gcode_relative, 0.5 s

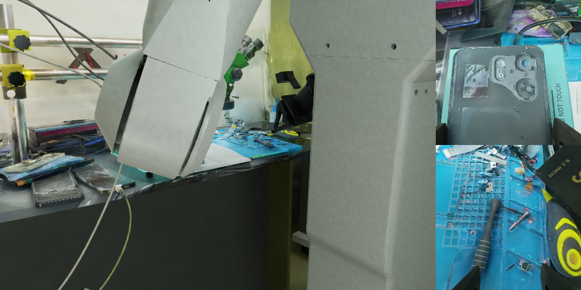R 400 -169 60, 71 2 -70, 3 -100 0, 45. L 478 162 135, 67 5 -74, -1 -100 -8, 77. Camera -350 567 273, 79 -56 -25, -58 -82 0

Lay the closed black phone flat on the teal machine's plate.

T2 G91 G1 X0.3 Y0.2 Z-10.6 A0.0 B0.0 C0.0 S63.4
